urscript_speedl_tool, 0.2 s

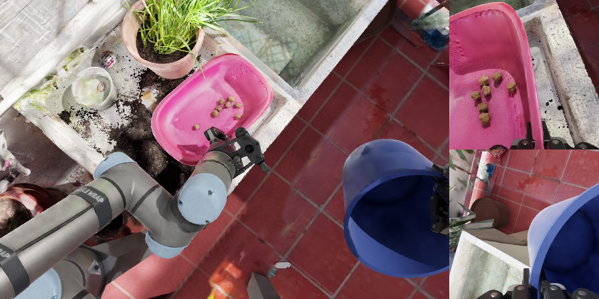R 334 527 47, 16 89 43, -31 46 -83, 12. L 13 831 157, 17 86 49, 57 32 -76, 10. Camera 960, 0 99 16, 100 0 0

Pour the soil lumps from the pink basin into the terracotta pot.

speedl(in_tool([0.000, 0.000, 0.000, 0.00, 0.00, 0.00]), a=5) # right
rq_move(255) # right
speedl(in_tool([-0.031, -0.041, -0.080, -0.16, -0.26, 0.22]), a=5) # left
rq_move(254) # left
